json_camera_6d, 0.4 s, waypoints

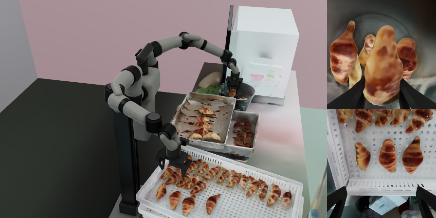R 39 250 1323, 0 83 56, 89 26 -38, 89. L 448 -110 2125, -3 90 43, -97 -13 22, 38. Base. Camera 1318, 0 -83 -56
{"right": {"position": [0.039, 0.250, 1.323], "rotation": [0.461, -0.498, 0.734, 0.887, 0.262, -0.380], "gripper": 0.089}, "left": {"position": [0.448, -0.110, 2.125], "rotation": [-0.253, 0.410, -0.876, -0.967, -0.134, 0.216], "gripper": 0.038}, "base": [0.000, 0.000, 0.000]}

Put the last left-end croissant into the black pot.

{"right": {"position": [0.039, 0.250, 1.323], "rotation": [0.455, -0.499, 0.737, 0.890, 0.264, -0.371], "gripper": 0.090}, "left": {"position": [0.447, -0.100, 2.128], "rotation": [-0.267, 0.410, -0.872, -0.963, -0.153, 0.223], "gripper": 0.037}, "base": [0.000, 0.000, 0.001]}
